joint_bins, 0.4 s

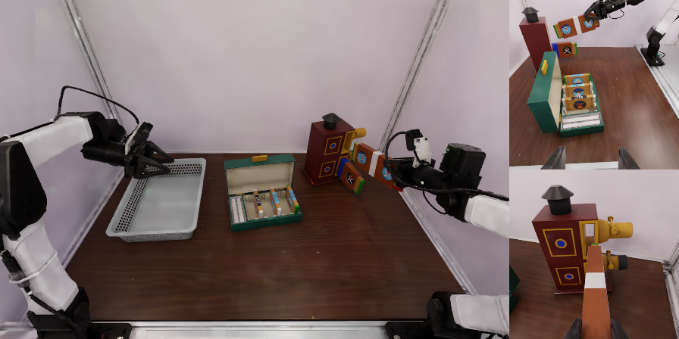R joints -9 67 37 12 -25 -6, 380 -391 228, 92 27 -27, 27 -96 -2, 21. L joints 1 103 89 -77 73 91, 332 243 260, 1 -96 -29, -100 -1 0, 42. Camera -176 10 659, 77 0 -63, 0 -100 0

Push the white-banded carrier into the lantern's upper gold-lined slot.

129 128 128 128 129 129 0 128 128 128 128 128 128 113
